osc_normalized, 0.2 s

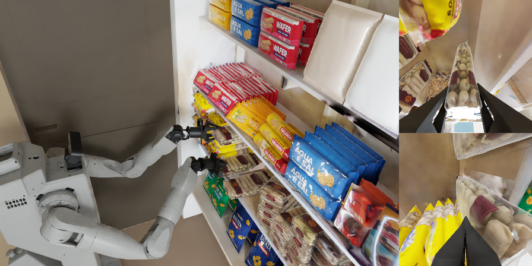R 843 5 58, 95 7 -31, -31 -1 -95, 0. L 791 -1 282, 95 -32 -1, 1 0 100, 50. Camera 209 -1202 1185, 31 77 -56, 93 -37 0

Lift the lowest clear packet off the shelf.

[-0.041, -0.003, 0.085, -0.009, -0.006, 0.000, 1.00, 0.000, 0.000, 0.000, 0.000, 0.000, 0.000, 0.04]
